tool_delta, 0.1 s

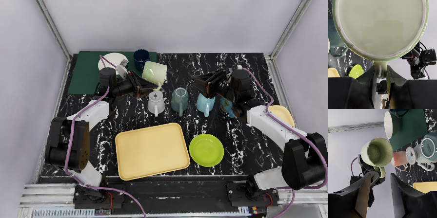R 130 715 551, -61 28 74, 19 96 -20, 34. L -41 742 543, 84 19 50, 24 -97 -3, 14. Camera 958, 0 86 51, 100 0 0

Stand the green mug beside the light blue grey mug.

R514537459477503463501 L531467470531517523486
